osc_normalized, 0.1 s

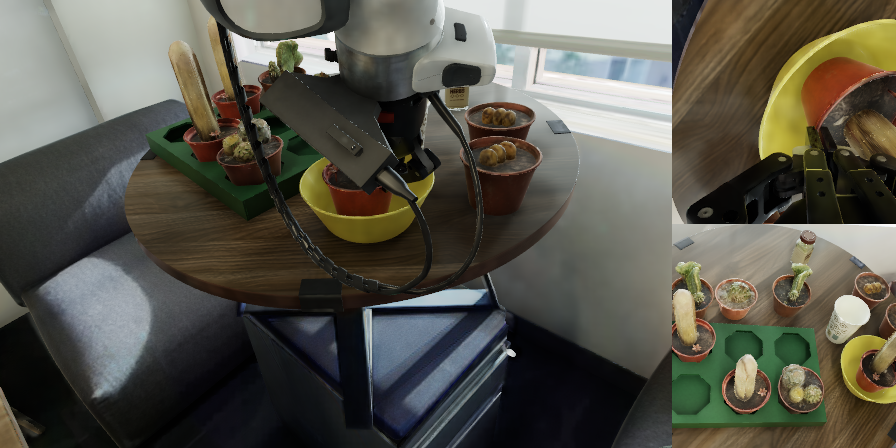R 583 -261 89, 27 28 -92, 6 95 31, 5. Camera 229 -578 379, 52 62 -59, 71 -70 -11

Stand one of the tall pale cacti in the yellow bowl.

[-0.001, -0.002, -0.015, 0.000, 0.000, 0.000, 1.00]
